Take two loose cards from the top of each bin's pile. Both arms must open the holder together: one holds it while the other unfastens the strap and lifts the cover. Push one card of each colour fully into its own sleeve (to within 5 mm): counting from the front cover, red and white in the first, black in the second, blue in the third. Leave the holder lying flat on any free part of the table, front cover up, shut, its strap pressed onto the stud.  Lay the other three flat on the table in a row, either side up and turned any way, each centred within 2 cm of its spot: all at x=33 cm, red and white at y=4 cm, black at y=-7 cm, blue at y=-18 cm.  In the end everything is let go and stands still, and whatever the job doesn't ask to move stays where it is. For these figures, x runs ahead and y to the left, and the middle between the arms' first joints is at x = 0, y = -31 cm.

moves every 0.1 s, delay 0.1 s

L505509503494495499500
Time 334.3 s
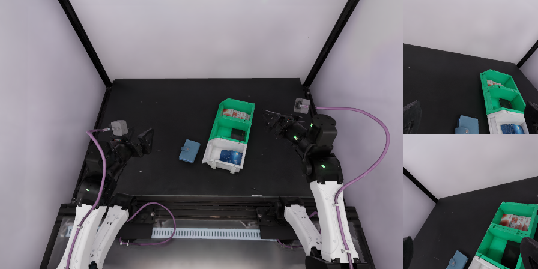C559 R555651364452524585579553530087 L445661357539520590587461471087

L509518506488491498500
L512526509482486497500
L505528513480480496500
L498524515481475496500
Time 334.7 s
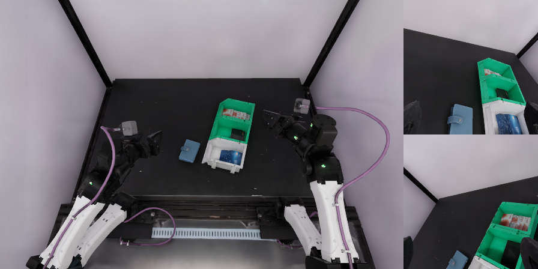C559 R555651364452524585579553530087 L453670358538536585588458478087

L496517514483473495500
L498514512484474494500
L501514511484475494500
L501516510484476494500
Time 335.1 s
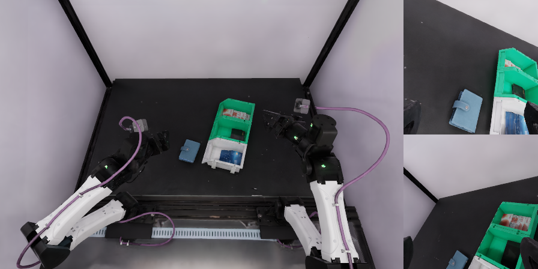C559 R555651364452524585579553530087 L455679362521553582590456506087

L502517510484476494500
L504518508484477493500
L506518508483478493500
L507517507484479493500
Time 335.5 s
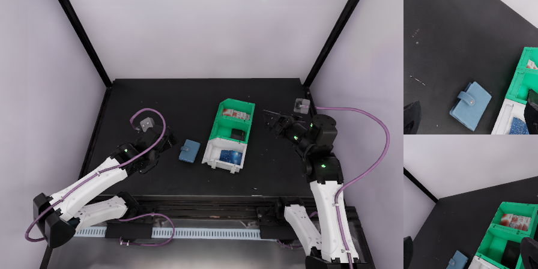C559 R555651364452524585579553530087 L458689365507569572585458532087

L508517507483479494500
L509520505482480494500
L510521504481481494500
L511522503481481494500
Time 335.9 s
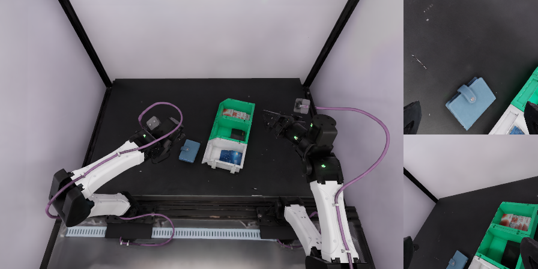C559 R555651364452524585579553530087 L463696368498581559576463554087

L510522503480481494500
L509522503480481494500
L508523503479480495500
L508523502478481495500
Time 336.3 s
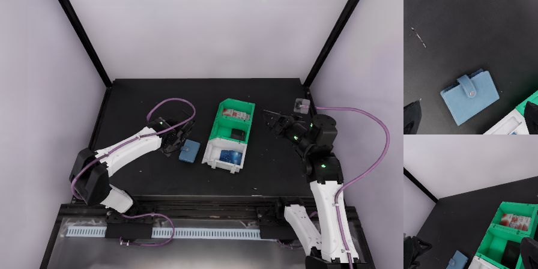C559 R555651364452524585579553530087 L468705371493591542564472571087

L509523501478481495500
L504514498484486497500
L503512496484487497500
L502509495485488498500
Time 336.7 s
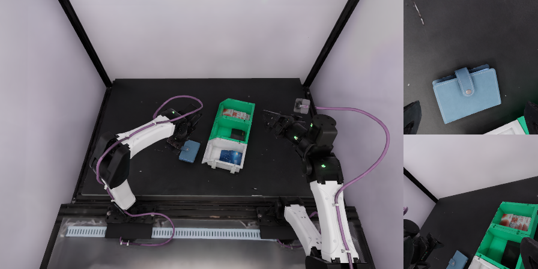C559 R555651364452524585579553530087 L472713373492596525553483583087

L503509498485487498500
L499508497488490499500
L497506494489491500500
L497502494490492499500
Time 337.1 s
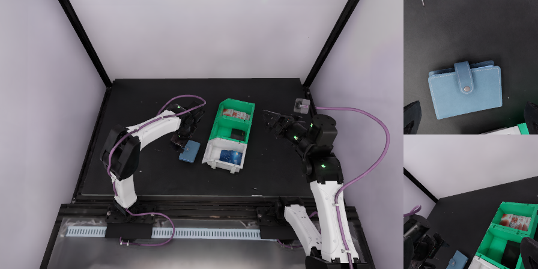C559 R555651364452524585579553530087 L475717374492599514545491589087

L498501497491492499500
L498503497491493500500
L497504496490493500500
L497504496490493500500
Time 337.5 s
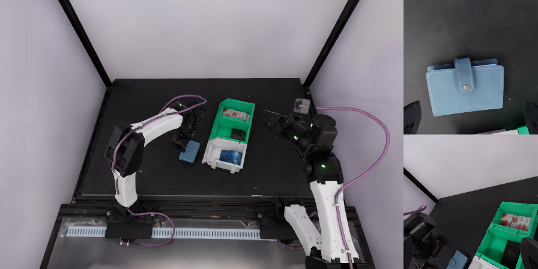C559 R555651364452524585579553530087 L476719375494599508540495591087

L497502496491494501500
L495499495493495501500
L494496494495496501500
L493494493496497501500
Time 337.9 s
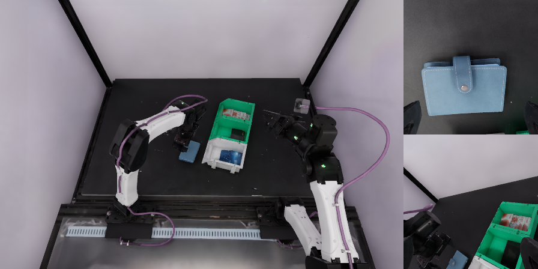C559 R555651364452524585579553530087 L477721375494600504537498593087

L492494494496497502500
L492494494496498502500
L493494495497498502500
L495496497
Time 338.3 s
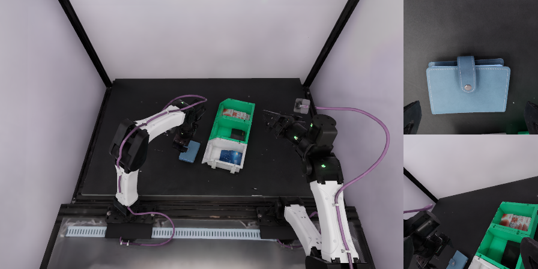C559 R555651364452524585579553530087 L476720374493600502536501593087

L497498497
L499498499
hold
L501499501
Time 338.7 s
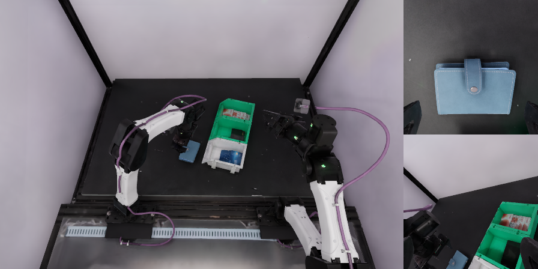C559 R555651364452524585579553530087 L475720373492600500535503594087

L501499502
hold
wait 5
L501507501501500499481
L501515502501500499481
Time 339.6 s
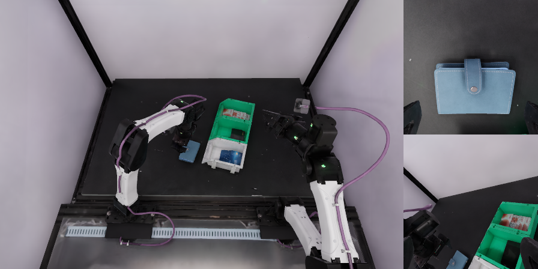C559 R555651364452524585579553530087 L475720374492600500535503594080

L500523502500500499469
L498528499499500500481
L498527497498500501488
L498526497498501501492
